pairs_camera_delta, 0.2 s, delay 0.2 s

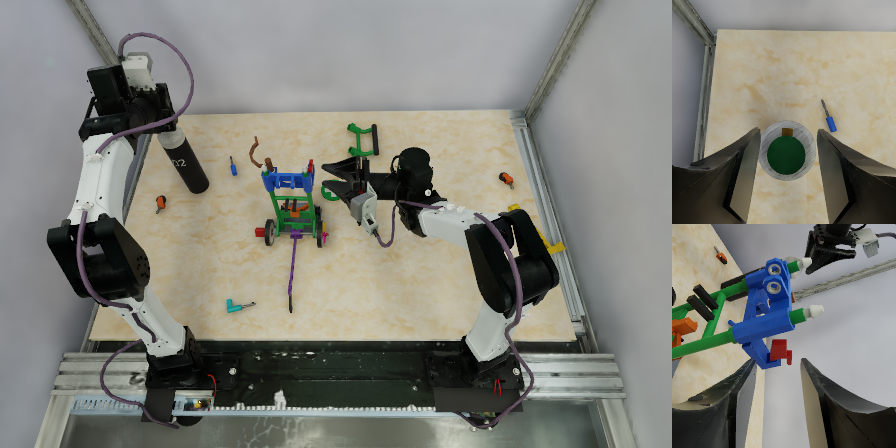R -19 -101 881, -100 -3 5, -1 -78 -62, 36. L -398 -248 944, 1 -49 87, 100 -3 -3, 48. Camera 946, -4 -49 -87

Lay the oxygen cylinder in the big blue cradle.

R: position x=+0 y=+0 z=+0 grip=+1 | L: position x=+0 y=-2 z=-8 rotation rx=+0.8 ry=+0.5 rz=+0.4 grip=-1
